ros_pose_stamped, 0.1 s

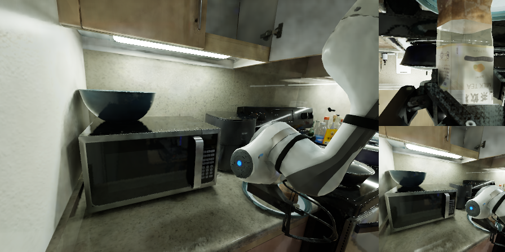R 437 -135 135, 9 -94 -34, 99 11 -3, 65. Camera 169 468 413, 85 -48 -21, -48 -88 5
pose: {position: {x: 0.4370, y: -0.1352, z: 0.1346}, orientation: {x: 0.539, y: 0.614, z: -0.395, w: 0.419}}
gripper: {position: 0.0654}

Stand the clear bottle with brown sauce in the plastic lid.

pose: {position: {x: 0.4406, y: -0.1349, z: 0.1234}, orientation: {x: 0.548, y: 0.608, z: -0.388, w: 0.424}}
gripper: {position: 0.0253}
